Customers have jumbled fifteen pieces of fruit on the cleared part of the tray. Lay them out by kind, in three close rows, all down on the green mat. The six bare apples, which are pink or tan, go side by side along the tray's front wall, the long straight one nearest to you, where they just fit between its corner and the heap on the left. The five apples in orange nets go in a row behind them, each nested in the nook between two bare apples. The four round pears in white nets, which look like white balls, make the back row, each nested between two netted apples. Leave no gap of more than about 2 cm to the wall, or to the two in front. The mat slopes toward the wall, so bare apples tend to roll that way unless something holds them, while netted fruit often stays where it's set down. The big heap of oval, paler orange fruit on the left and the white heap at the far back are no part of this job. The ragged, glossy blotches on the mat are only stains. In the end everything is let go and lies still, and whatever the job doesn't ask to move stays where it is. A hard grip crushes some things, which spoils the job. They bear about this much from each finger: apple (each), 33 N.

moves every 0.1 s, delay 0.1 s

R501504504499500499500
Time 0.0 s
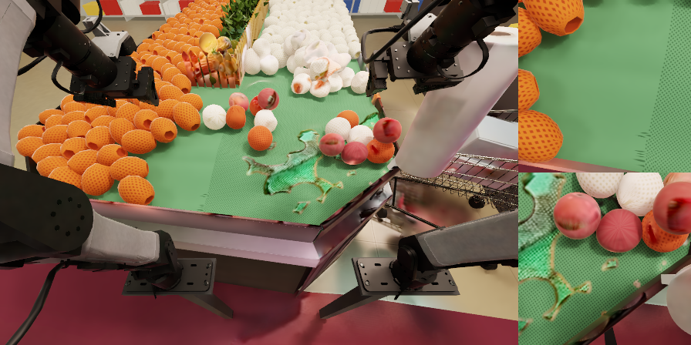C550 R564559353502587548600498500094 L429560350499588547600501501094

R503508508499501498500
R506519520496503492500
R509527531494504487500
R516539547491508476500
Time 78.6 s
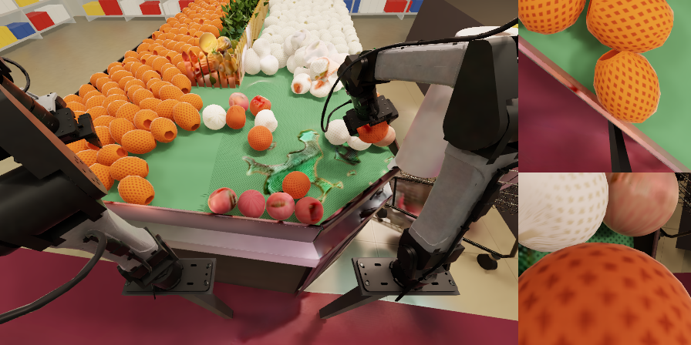C550 R578606379548584523586450503080 L391581334487596525587499550094

R415473466488490519500
R414479465486489519500
R412489464483489519500
R411497462481489518500
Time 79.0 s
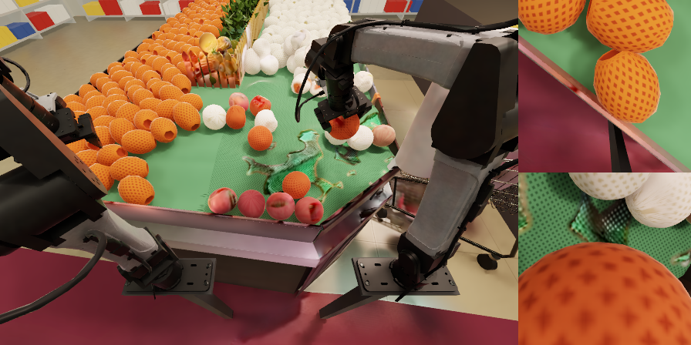C550 R551596372532592523591464520080 L391581334487596525587499550094

R411503459481489518500
R412504456481489517500
R415508453482491516500
R418512453483492515500
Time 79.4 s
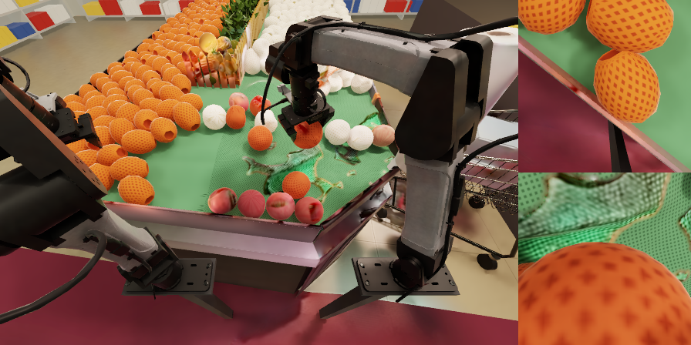C550 R524598363516598514591480537080 L391581334487596525587499550094

R433519454485495513500
R445522458487497511500
R463519469490499509500
R475520479492500507500
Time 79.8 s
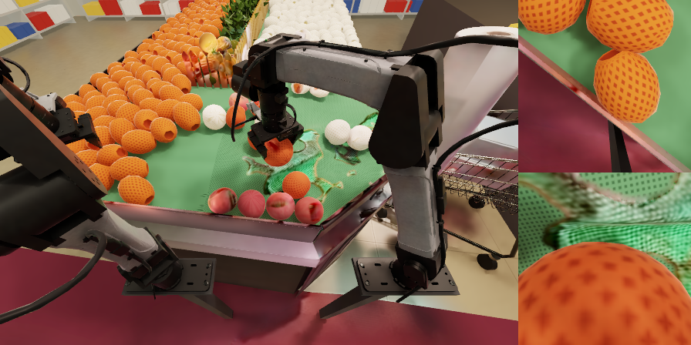C550 R505603352508600505588491546080 L391581334487596525587499550094

R483516487493501506500
R486510491494501506500
R486505492495501506500
R487504491495500506500
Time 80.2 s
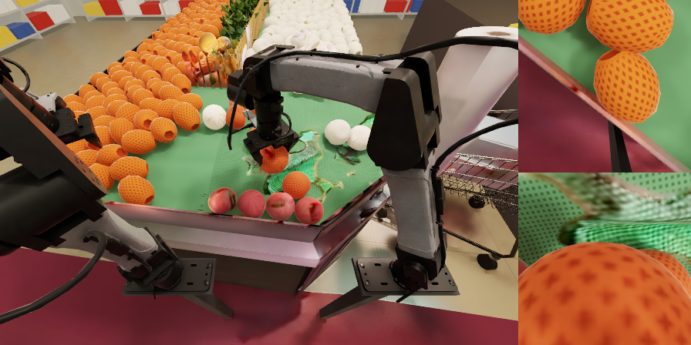C550 R503607350507600503588492546080 L391581334487596525587499550094

R488504490494500505500
R489504489494500505500
R490503490494500504500
R492502492496500503500
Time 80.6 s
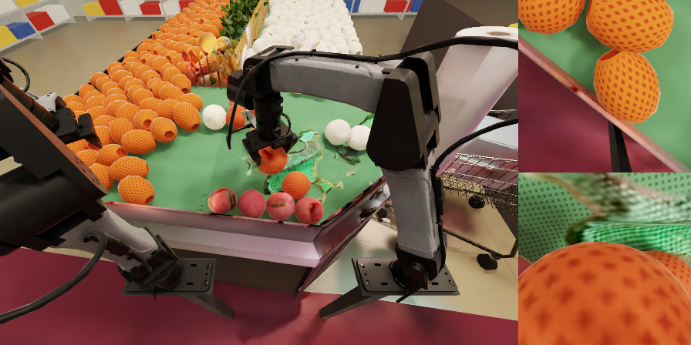C550 R502607349505600502589495546080 L391581334487596525587499550094

R494502495497500502500
R497500497
R498499499
R500498501
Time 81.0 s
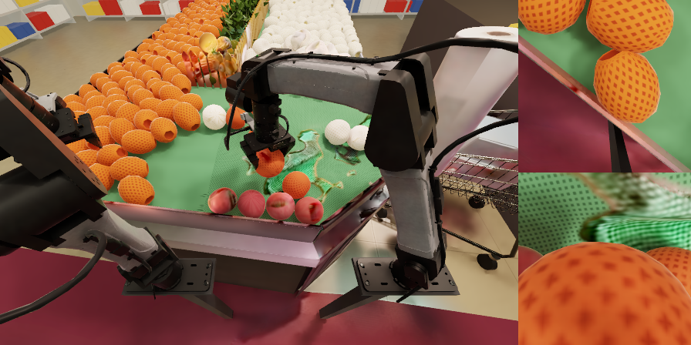C550 R500608348503600498589498546080 L391581334487596525587499550094

R500498501
R500498501
R500498501
R500498501
R500498501
R500498501
R500498501
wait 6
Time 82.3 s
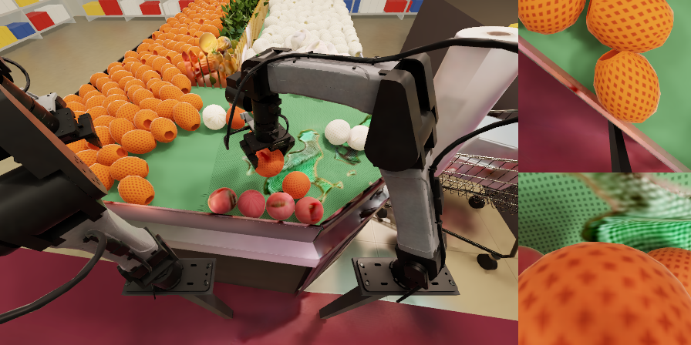C550 R500608348502600498589499546080 L391581334487596525587499550094

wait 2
R501510498498504498500
R501519496497508496500
R501534495495511494500
R501545494495512493500
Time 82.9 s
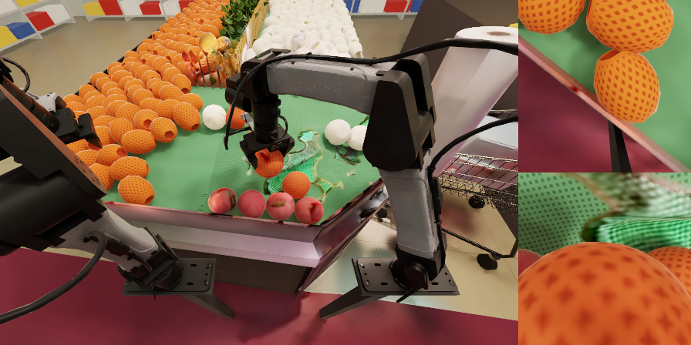C550 R500609348503600497591498542080 L391581334487596525587499550094

R502548494496509494500
R502546494497505496500
R501537496499503498500
R500530498
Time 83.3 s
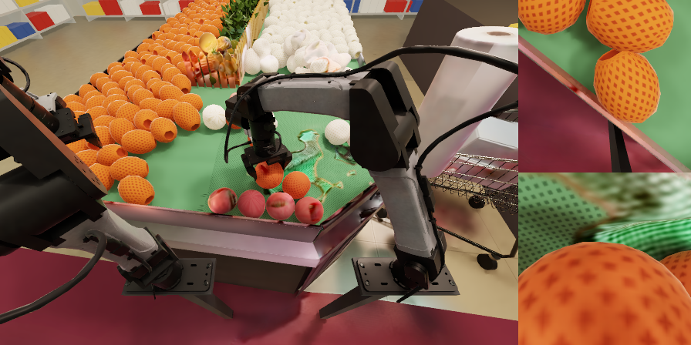C550 R500621346509599493593494535080 L391581334487596525587499550094

R500525498
R501523497
R503522496
R504520495
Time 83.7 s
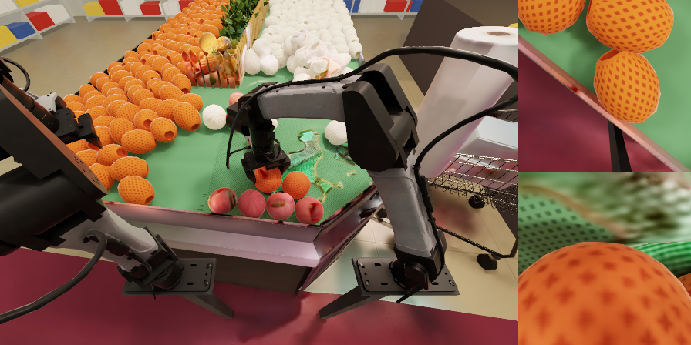C550 R499626347507600494594495534080 L391581334487596525587499550094

R504518495
R504515495
R505514494498500498514
R506513494498500498509
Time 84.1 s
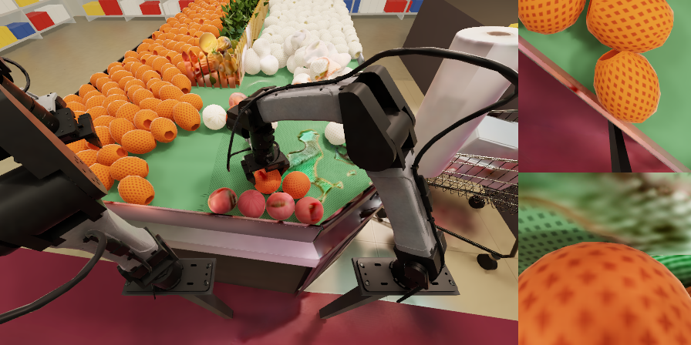C550 R499628347507600495594495534082 L391581334487596525587499550094

R506512493498500498500
R506512493497500498500
R506512493497500498500
R505510494498499498500
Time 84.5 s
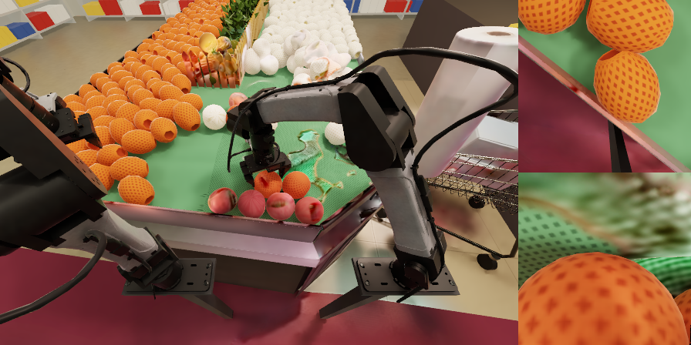C550 R499629347507600494594495534089 L391581334487596525587499550094

R503507497
R502504498
R501502499
hold
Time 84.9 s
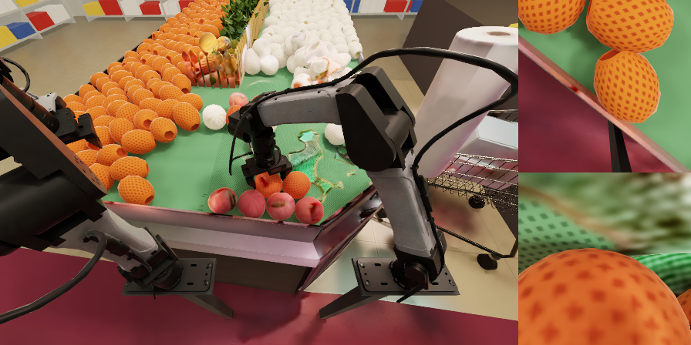C550 R500631346508599493594495534089 L391581334487596525587499550094

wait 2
R500491500
R499482501501500501500
R499462502
R498442503501499501500
R516428517502495501504
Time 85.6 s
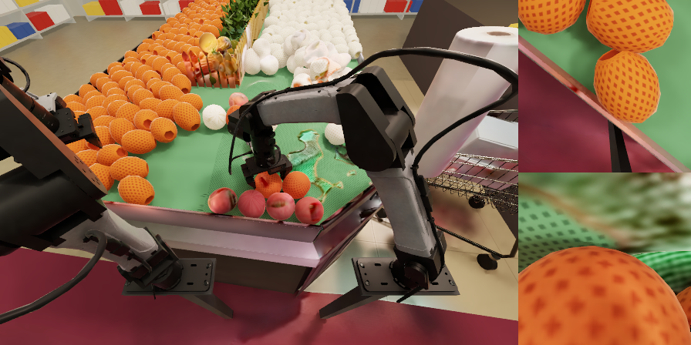C550 R500628347508599493594495534089 L391581334487596525587499550094

R538426527502491499500
R565438538502487495500
R582445550504484494500
R588454555505480494500
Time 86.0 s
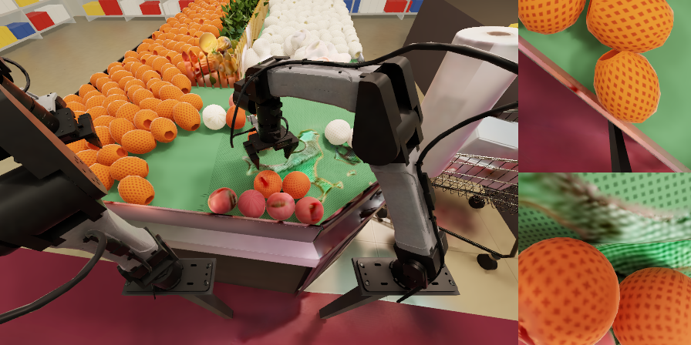C550 R506613356506600495591497540092 L391581334487596525587499550094

R587460555506476494500
R583467555507473494500
R582472555507472494500
R580479555506473494500
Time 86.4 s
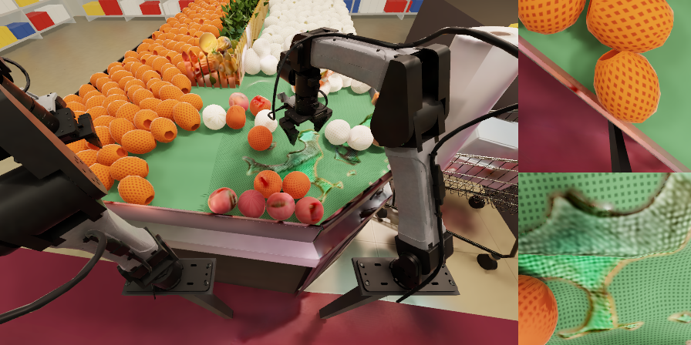C550 R532607375509600500583492555092 L391581334487596525587499550094

R578487557505474494500
R569500550502478493500
R560511541499481493500
R542514526497486494500
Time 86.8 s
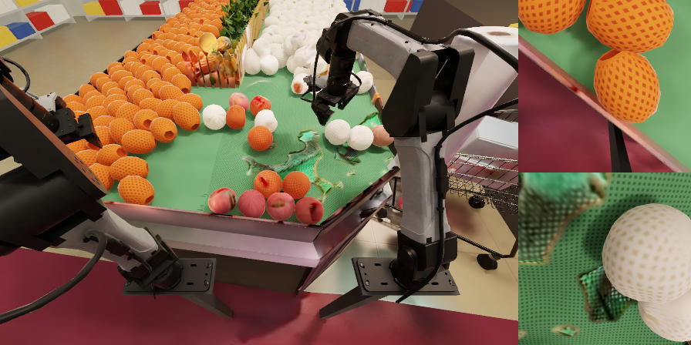C550 R554604394510599509571486569092 L391581334487596525587499550094

R528510516498489496500
R517502507499493496500
R511497504500496497500
R509496503501498497500
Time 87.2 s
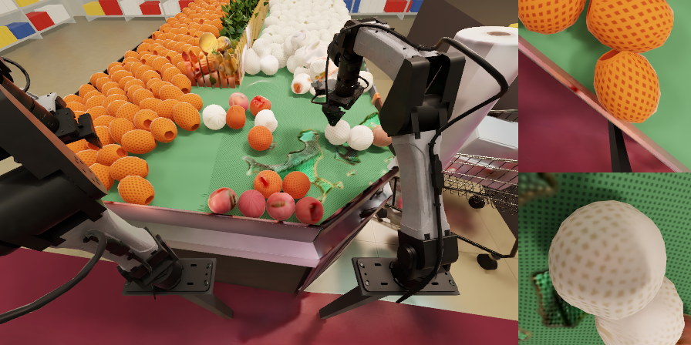C550 R561608398511599508564487576092 L391581334487596525587499550094

R509496503
R509496503
R509496503
R507496503
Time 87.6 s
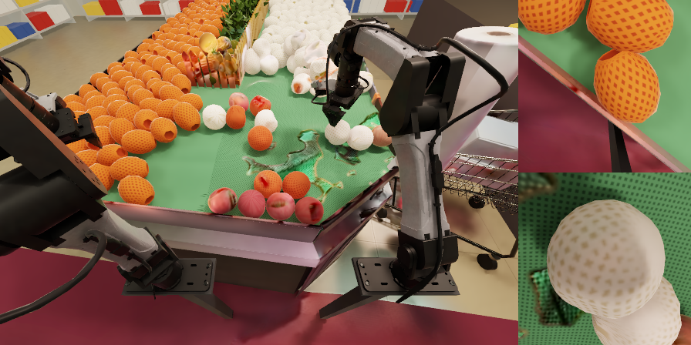C550 R561608399512599508563486577092 L391581334487596525587499550094

R506497502
R505498501
R504500500
hold
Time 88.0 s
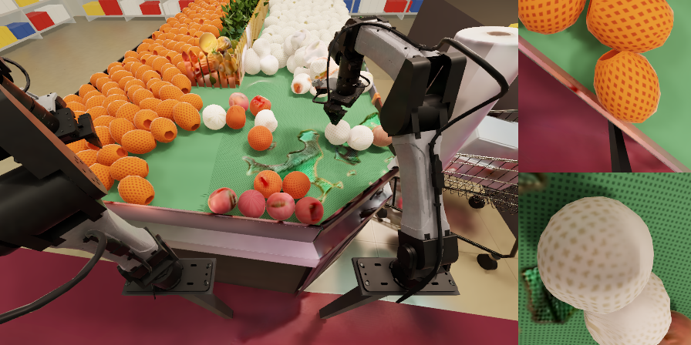C550 R563607399514599509562484577092 L391581334487596525587499550094

hold
R499502498
R499502498
R499501499
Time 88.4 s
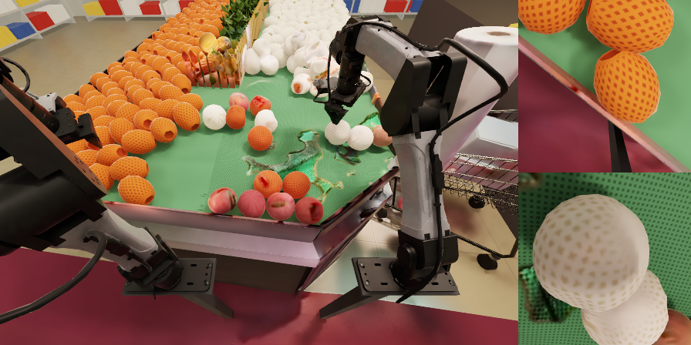C550 R563607400514599509562484576092 L391581334487596525587499550094

hold
hold
hold
hold
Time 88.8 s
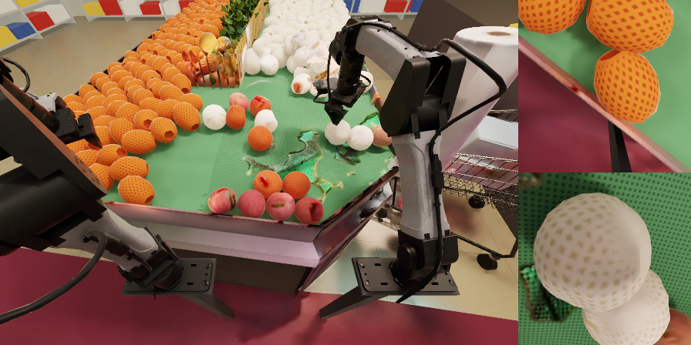C550 R563607399514599509562484577092 L391581334487596525587499550094

hold
R500509500
R502517500
R503530501
R504535506
R504530512506499502500
R504526517509499502500
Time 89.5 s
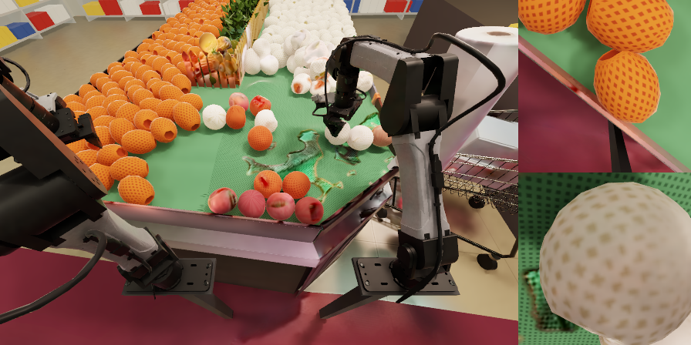C550 R564620396516599501562490578092 L391581334487596525587499550094

R503518517509499502500
R501516515508499503500
R499510513508499503500
R499508511506500503500
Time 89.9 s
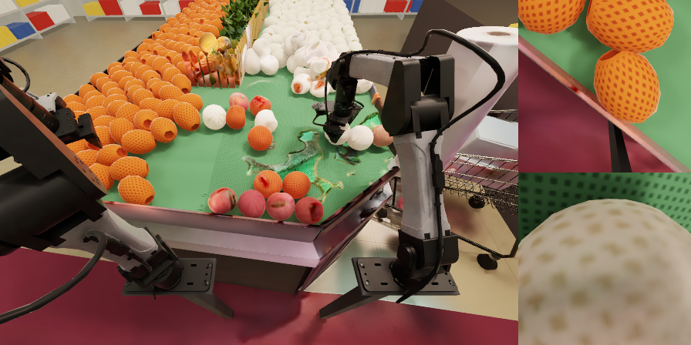C550 R566627398516599504562487577092 L391581334487596525587499550094

R499504508505500503500
R498501508505500503500
R498501507504500502500
R498502505504499502500
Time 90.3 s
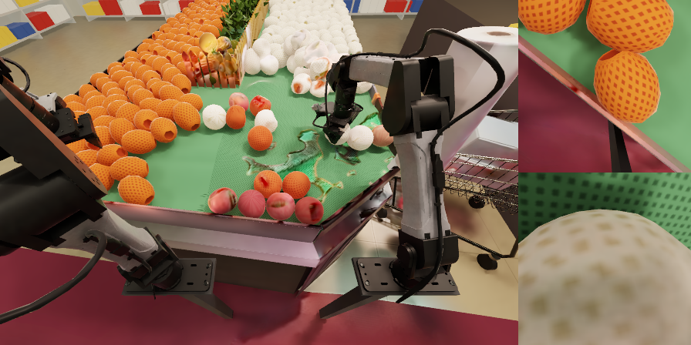C550 R566628399516599505562486577092 L391581334487596525587499550094

R498502504503499502500
R498502504503499502500
R498499504503500502495
R498498504503500502495
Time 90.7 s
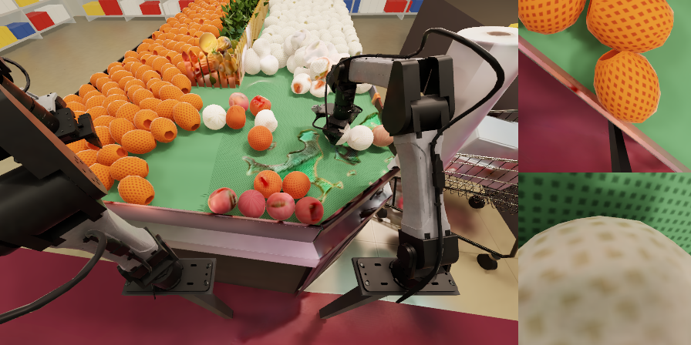C550 R566630399516599506562486577091 L391581334487596525587499550094

R499496502502500502492
R499495502502500501492
R500494501502500501492
R500494500501500500492
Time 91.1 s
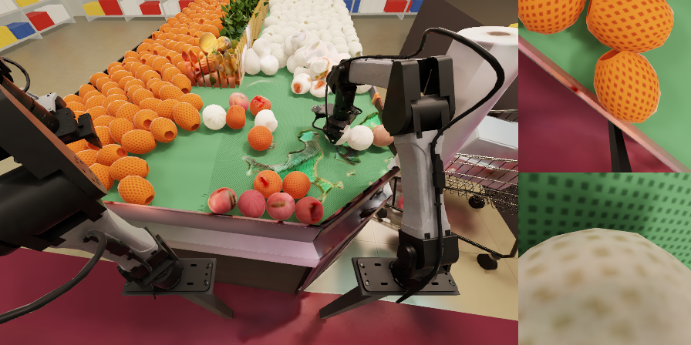C550 R566631400514599507562486577081 L391581334487596525587499550094

R499494500501500500492
R499494500501500500495
R499494501501500500506
R500482500503500501500
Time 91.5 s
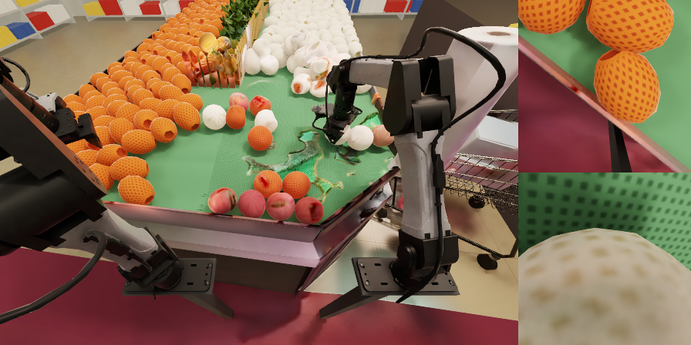C550 R566631400514599507562485577081 L391581334487596525587499550094

R500469500504500501500
R500448496505501501500
R500432491505501501500
R485424477504507503500
